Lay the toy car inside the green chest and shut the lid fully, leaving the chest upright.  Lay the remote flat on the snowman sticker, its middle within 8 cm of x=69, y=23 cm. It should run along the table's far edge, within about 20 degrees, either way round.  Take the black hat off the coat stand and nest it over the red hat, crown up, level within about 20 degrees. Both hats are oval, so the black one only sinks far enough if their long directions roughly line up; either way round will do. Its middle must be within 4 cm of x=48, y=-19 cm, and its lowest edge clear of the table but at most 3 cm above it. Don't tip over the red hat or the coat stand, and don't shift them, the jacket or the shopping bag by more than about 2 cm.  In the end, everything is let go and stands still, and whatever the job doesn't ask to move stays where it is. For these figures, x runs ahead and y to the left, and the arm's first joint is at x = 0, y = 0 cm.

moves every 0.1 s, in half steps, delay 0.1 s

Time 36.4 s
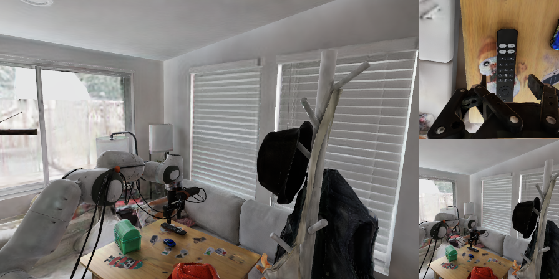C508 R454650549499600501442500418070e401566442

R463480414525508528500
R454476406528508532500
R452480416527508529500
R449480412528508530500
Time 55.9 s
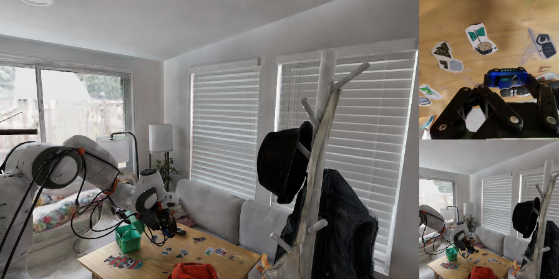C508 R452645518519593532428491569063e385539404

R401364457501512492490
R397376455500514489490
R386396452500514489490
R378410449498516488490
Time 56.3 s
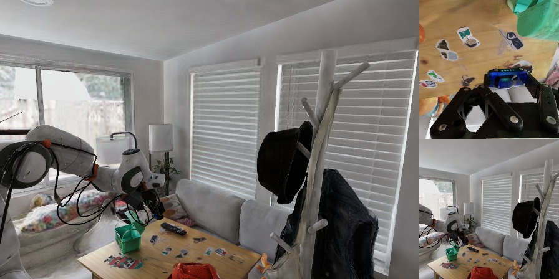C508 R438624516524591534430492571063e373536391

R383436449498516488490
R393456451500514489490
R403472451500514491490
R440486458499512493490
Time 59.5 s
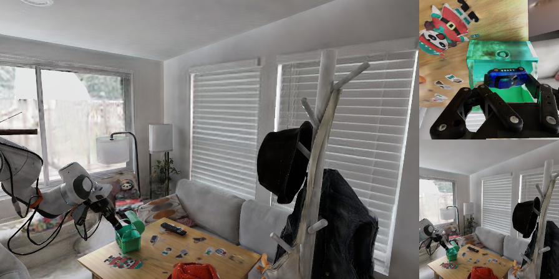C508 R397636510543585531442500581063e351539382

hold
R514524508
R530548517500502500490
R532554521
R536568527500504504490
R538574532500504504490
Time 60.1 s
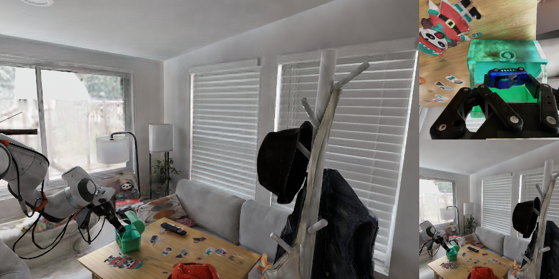C508 R402641511545584530443501582063e353539386

R529562532
R520550528
R513536525501500507490
R505522519
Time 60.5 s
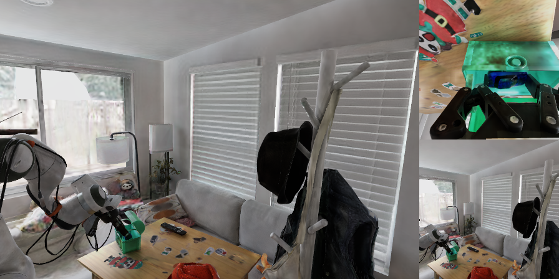C508 R407650514545584529444501583063e360538396

R499512513
R494504508
R494502504
R495500502501498498514
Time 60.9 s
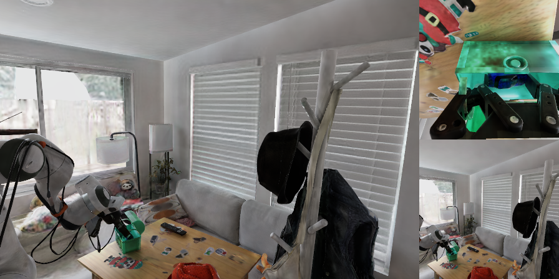C508 R408652516544585529445500583063e364538399

R497502501501498498513
R498502499500500500513
R500502500500500500508
R484468487
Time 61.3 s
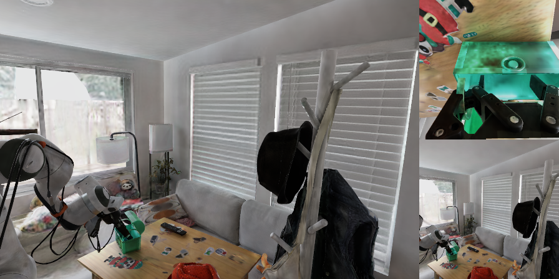C508 R407652516544585529444500583075e364538398

R465434476
R451400463
R444380449
R459404449499500493500
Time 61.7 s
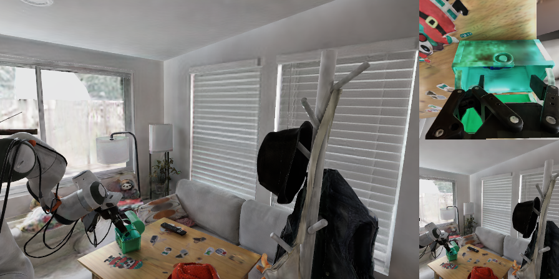C508 R403645516541586530444498583076e360538394

R476440455499500493500
R493476460
R504500467
R504508471
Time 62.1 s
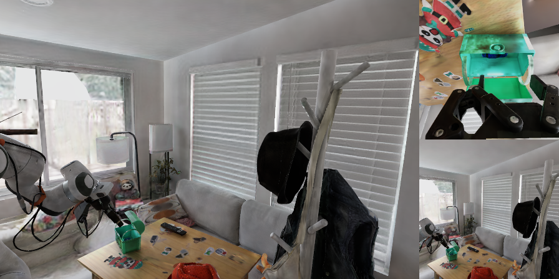C508 R398635513545584531444499583076e351539384

R501506477
R497502481
R497498488
R497496492
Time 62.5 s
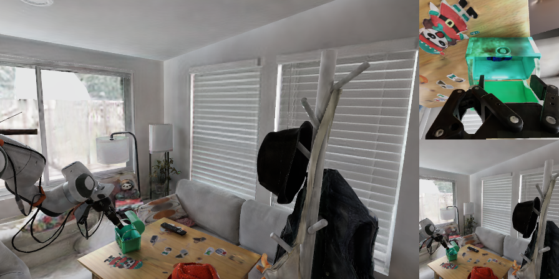C508 R399636511544585529444500583076e351539383

R498496495
hold
hold
hold
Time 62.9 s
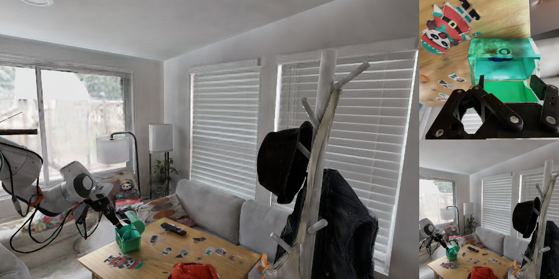C508 R399635510544585529444501583076e350539382

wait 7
R499490502492484499500
R497480501485470495500
R495470502481460494500
R492462503478454490500
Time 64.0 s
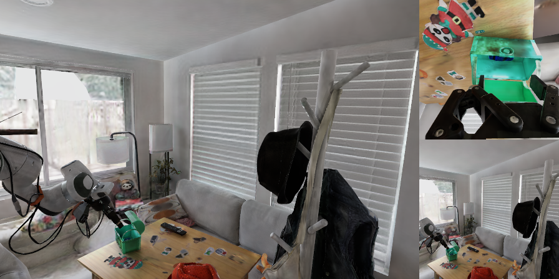C508 R399634509543585529437505578076e351539381

R491458505478452490500
R493456506476452490500
R497458507476452490500
R500458509477450488500
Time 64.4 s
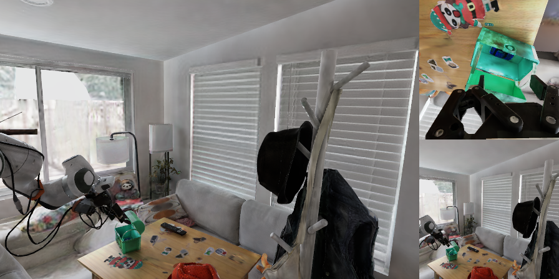C508 R399630509540587529421517559076e354539378

R506462511477450488500
R511466516476450490500
R515470520474452489500
R519474526474452489500
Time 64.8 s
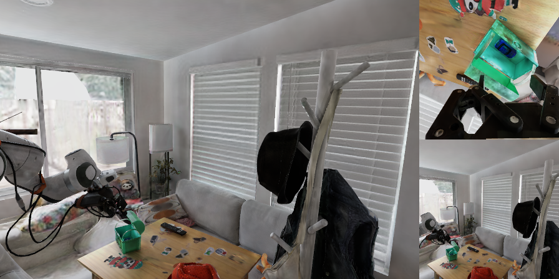C508 R400624510539588529410528534076e357538377

R523480532474452491505
R530484537474450491505
R534490541474450491505
R538494543474450489500
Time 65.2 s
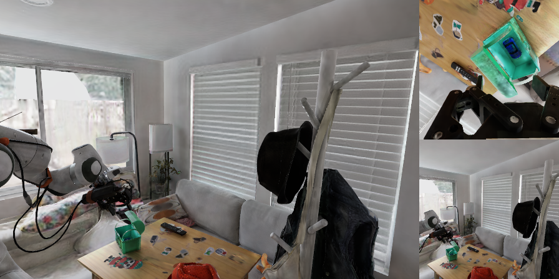C508 R404621512536589527407536507081e360537379

R543522547476452490500
R546546549477452488500
R536544542482466490500
R531556544488474493500
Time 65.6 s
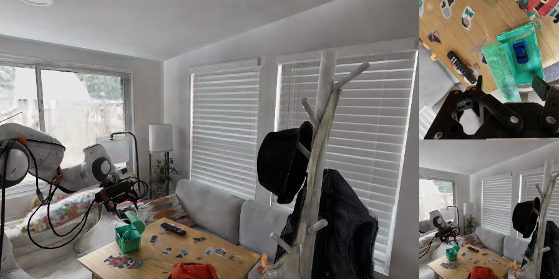C508 R409624515534591524410539480081e366536385

R528564545492478492500
R525554542496484494500
R515546531500490496492
R506536522502494496492
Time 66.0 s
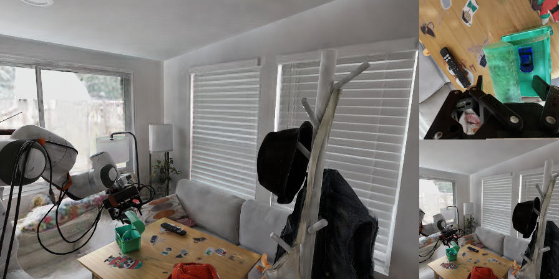C508 R412634518534592522413539469080e370536392

R494524513503496497485
R484520502504498495492
R475520493506498496504
R464524487506500496509
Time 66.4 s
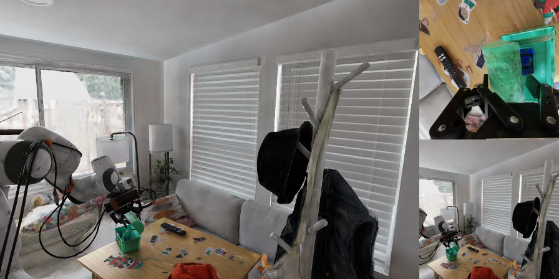C508 R412638518533592521414539466065e372536395

R460524481506500496520
R460520476506502496512
R466504479506502496512
R471492481507502494500
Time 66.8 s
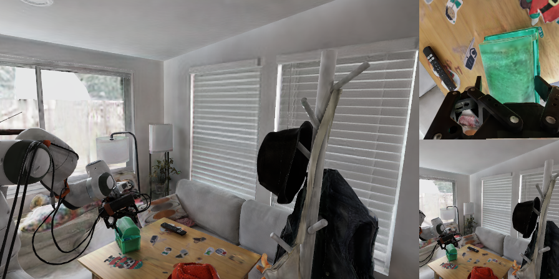C508 R406643516532592521414538466085e370536394

R467442477507502494500
R458398471506502496500
R466408472506502496500
R478430480504502495500
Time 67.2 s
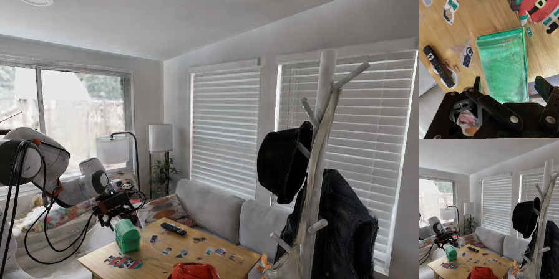C508 R401637513533592522414539466087e367536389

R492464488
R499490493
hold
hold
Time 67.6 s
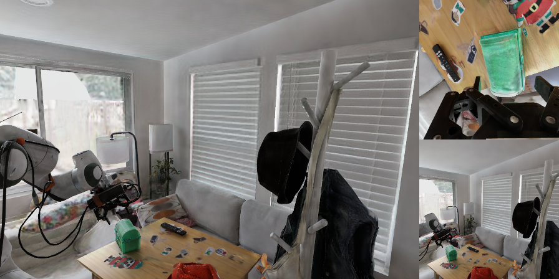C508 R400630511535591523415541467087e364536382

hold
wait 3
R525490487499504493500
R552482475496506485500
R578474462495510476500
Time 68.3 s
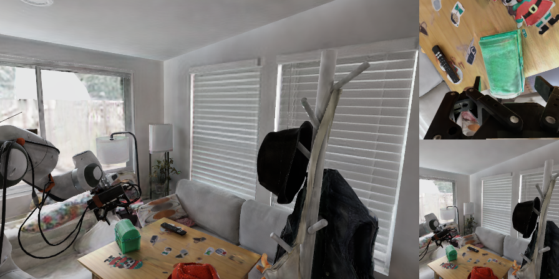C508 R400630510535591522415541467087e364536382

R572474466497508477500
R575472463496510474500
R579470460494510473500
R587468455494512469500
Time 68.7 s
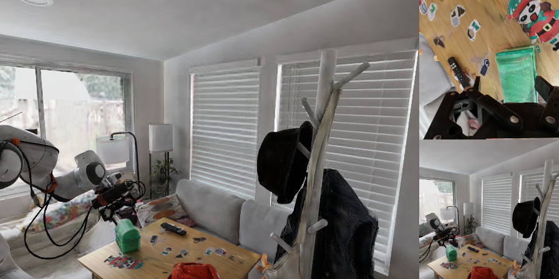C508 R411627506544588518418548469087e363537381

R570472465496510474500
R571472463496510474500
R576470461497510472500
R586466457496512470500
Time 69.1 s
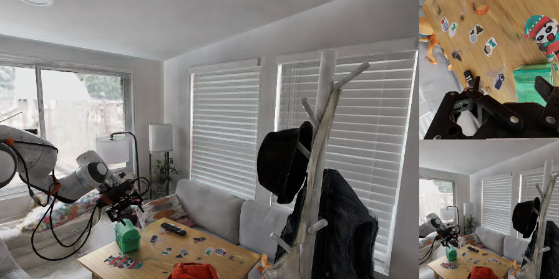C508 R421624500555583513422556471087e361537379

R570472465496510474500
R570472465496510474495
R572470464495510472495
R584466458494512469500
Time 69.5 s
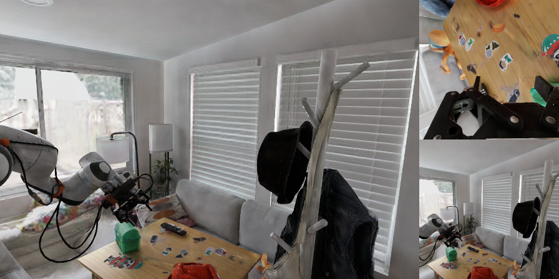C508 R432620495564576507428563473084e360537379

R567472466496510474500
R569470467496508474490
R572468464495508472490
R581464459494510469492
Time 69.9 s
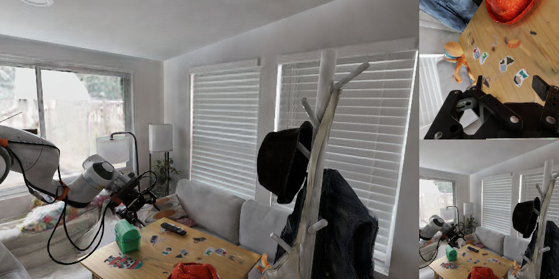C508 R443617489572569502434570474076e359537380

R566470468496508474500
R566470468496508474490
R572468466497510472490
R582466462496510470490
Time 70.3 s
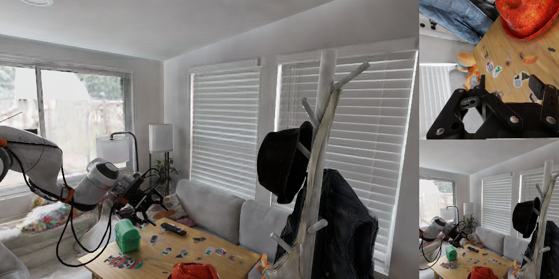C508 R454613484580560496441576474069e358537381

R566474470496508474500
R567476472495508476490
R571474472496508474490
R581472470495510472490
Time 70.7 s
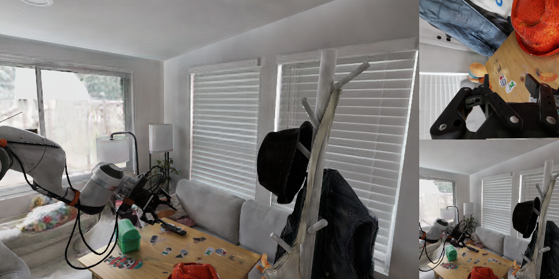C508 R464609477586550490449582474058e358537382

R568480479495508476500
R570480480495508476491
R576476481496508474491
R586470478495508472492
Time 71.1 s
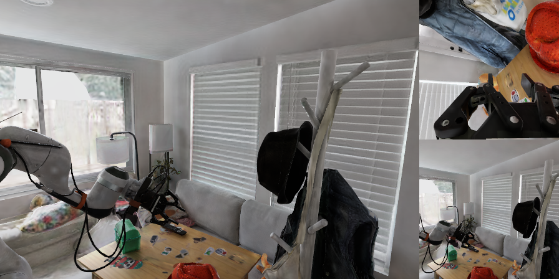C508 R474606471591539484458587473047e359537385

R573476488496506479500
R574476491496506479490
R581472489495506476490
R590468485495508472490
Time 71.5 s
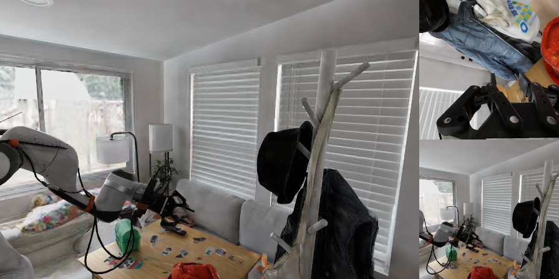C508 R484602465593528479466590472039e362537387

R576476492497506477500
R579478493499506478490
R585476491497506477490
R593470486496506474492
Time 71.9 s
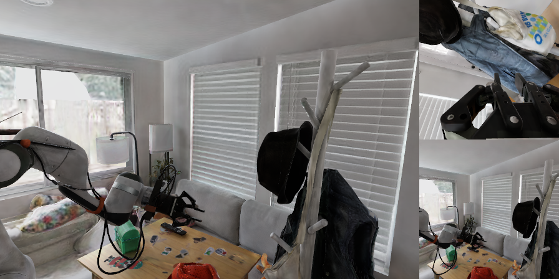C508 R494598460595516473475592470027e367536391

R580478491498504480500
R583480490499504478495
R586478487497506477495
R595474482496506474495
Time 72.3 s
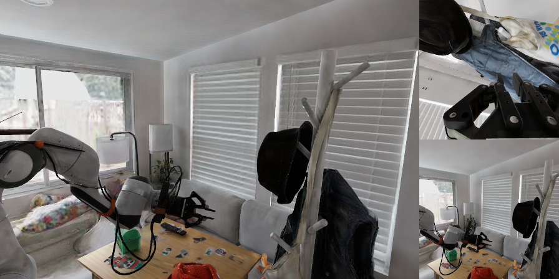C508 R504594455595505468484593468020e373536394

R583482490498504480500
R587482490496504479500
R590480489497504477500
R599476484497506472500
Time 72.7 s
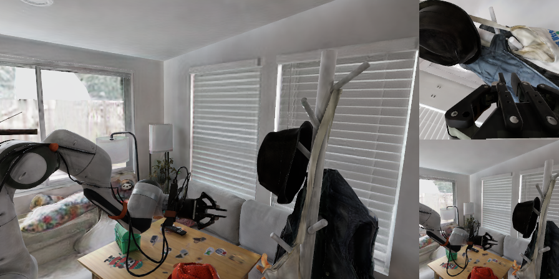C508 R514591450593493464493593465018e380537397

R585484491499504478500
R587486490496504479500
R591484487497504477500
R597478483496504474500
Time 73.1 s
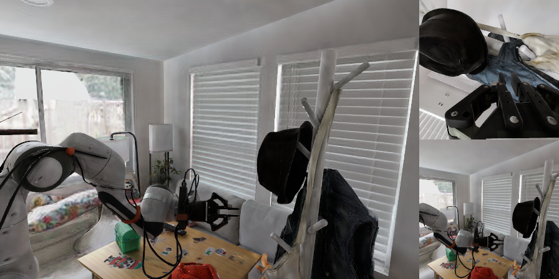C508 R524587445590482460502592462018e389539399

R585484489496504479500
R579490493497502481500
R571492498499502482500
R564490499499500482500
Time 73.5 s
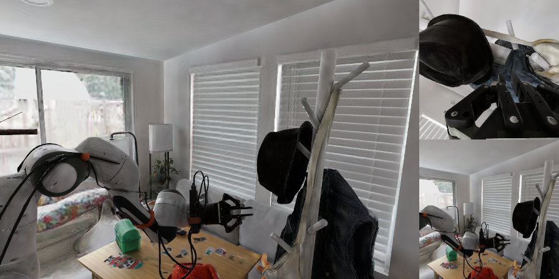C508 R533584440586472457509591459018e397541402

R558492501498500484500
R553494503499498487500
R548496506500498489500
R542496508500498491500
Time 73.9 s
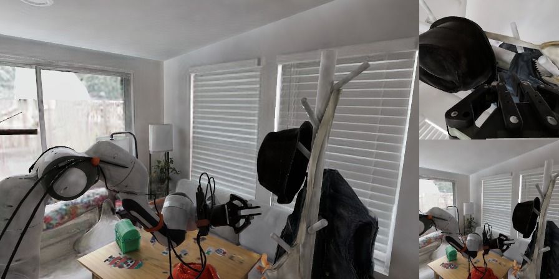C508 R539582437583466455514589457018e402543403

R538498508500496491500
R538498508500496491500
R537498505500496491500
R534500508500496491500
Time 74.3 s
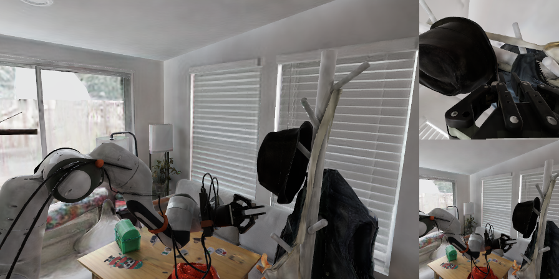C508 R542581436581463455516589456018e405545404

R528502510501496494500
R525504513501496494500
R522504514500494496500
R520504515500494496500
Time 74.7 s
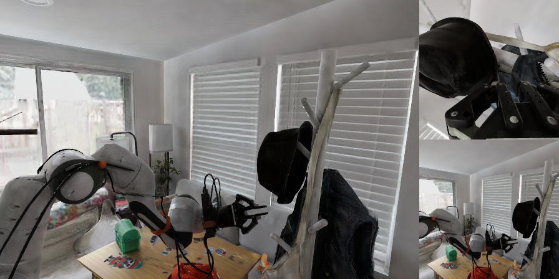C508 R543581436580462454517588456018e407545404

R520504515500494496500
R517504512
R514504508
R507502503
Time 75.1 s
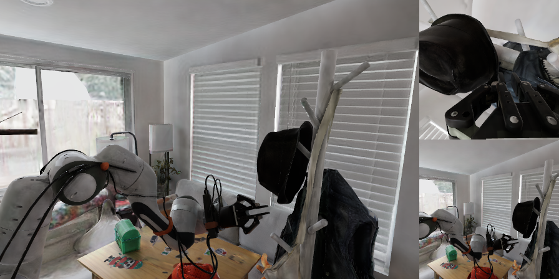C508 R545581437581461456519588456018e408546404

hold
hold
hold
hold
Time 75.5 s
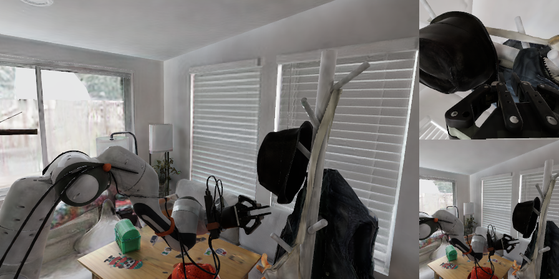C508 R546581437581460456520588456018e409547405

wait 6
R509484493501500503500
R521468487
R521470487
R517480492
R524486491
R530488491499500506500
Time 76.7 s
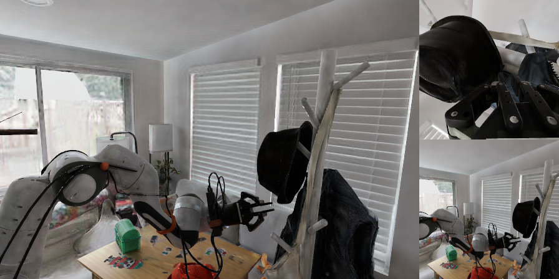C508 R548577435580460455520588458018e409546404

R535488489499500506500
R537488490
R534492493
R532496497498498505500
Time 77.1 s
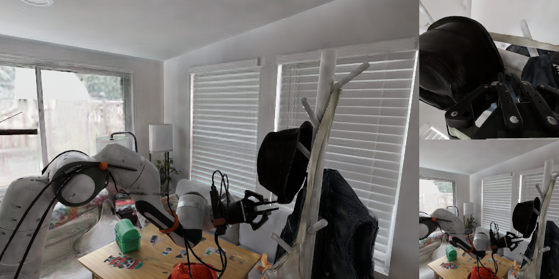C508 R551575433580461455520589459018e409546403

R526502500498498505500
R526504500
R528504501
R525504502
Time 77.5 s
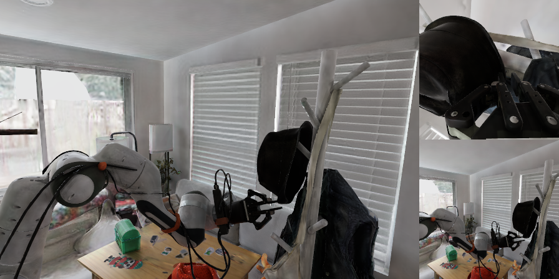C508 R553574431580461455520589459018e409546403

R525504502
R525506502
R524506504
R522508505
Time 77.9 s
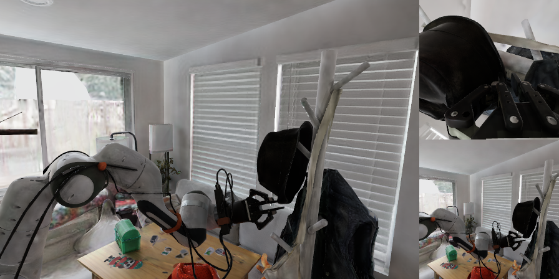C508 R554573430580461455520589459018e409546402

R519508506
R518508508
R518508508
R518508508
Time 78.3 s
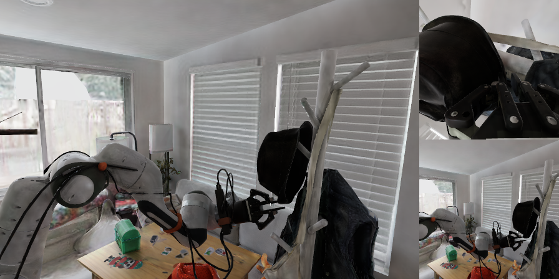C508 R555573430581461455520589459018e410547402

R515506506
R509504504
R505502502
hold
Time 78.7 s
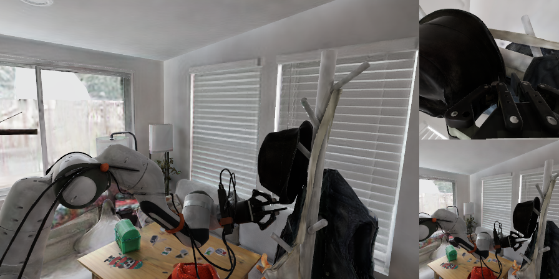C508 R557574431581462456518589458018e411547403

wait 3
R499502497
R502502496
R502502496
hold
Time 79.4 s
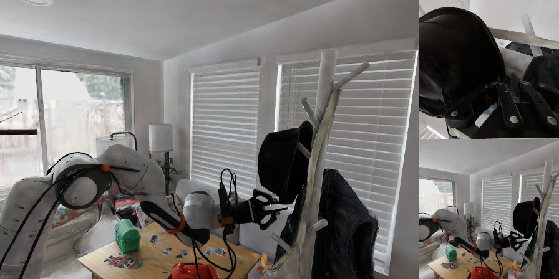C508 R557574431581462456518589458018e411547403

R500498500
R498494504
R498492504500500500482
R498490504500500500482
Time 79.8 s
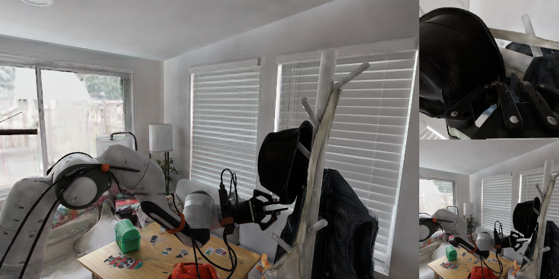C508 R558574431581462456518589458017e411547403

R498492504500500500484
R497500503500500500493
R491488507
R484474511
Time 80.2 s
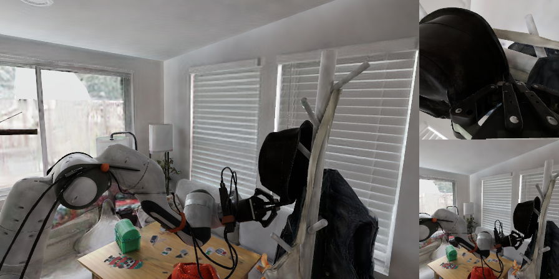C508 R558573431581462456519589458002e411547403

R465458526
R446446540
R439450539
R441460531
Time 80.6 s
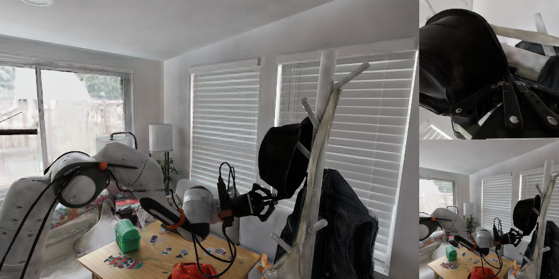C508 R556568435581461457519588457001e410547403

R446474518
R451486507
R456492501
R457492499
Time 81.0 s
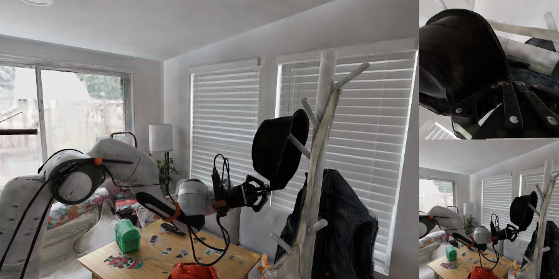C508 R552563440582461457520588457001e406545403

R455490498
R454490500
R455490498
R459492495
